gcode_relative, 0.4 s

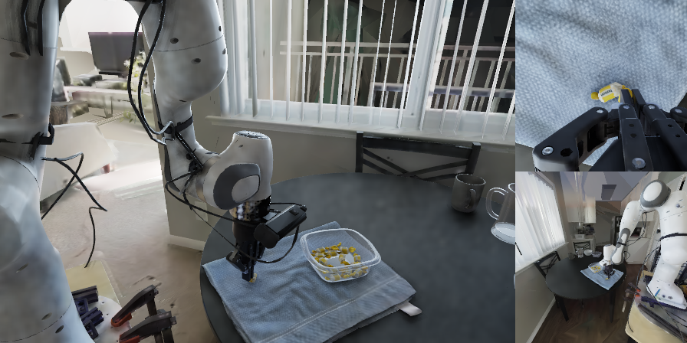R 407 41 41, -4 -1 -100, -94 -33 4, 3. Camera 62 -502 602, 51 75 -42, 82 -57 0

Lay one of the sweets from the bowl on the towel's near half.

G91 G1 X-0.9 Y0.1 Z0.4 A0.0 B0.0 C0.0 S0.0
